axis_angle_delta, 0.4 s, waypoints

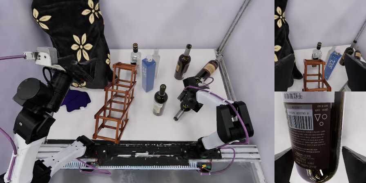R 277 -270 37, 33 -25 -91, -67 -75 -4, 84. L 213 214 538, 94 -30 16, -33 -93 19, 84. Camera -160 12 968, 49 3 -87, 1 -100 -3

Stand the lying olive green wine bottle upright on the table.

right position: 1.1 -0.1 -1.3; rotation: 0.73 -0.48 0.49 1.8; gripper: 8.4
left position: 0.0 0.0 0.0
